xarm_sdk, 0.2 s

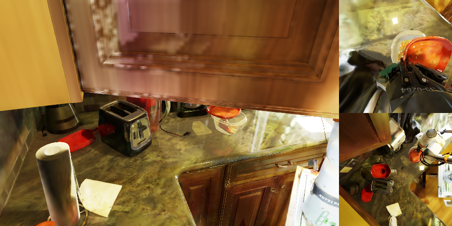R 477 -308 139, -2 -2 -100, 21 98 -3, 10. Camera 175 780 678, 47 -74 -48, -84 -54 0
arm.set_servo_cartesian([477.0, -307.6, 139.2, -178.5, -1.1, 168.1])
arm.set_gripper_position(96)

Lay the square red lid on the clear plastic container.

arm.set_servo_cartesian([457.0, -335.4, 138.3, -180.0, -0.4, 166.3])
arm.set_gripper_position(1)
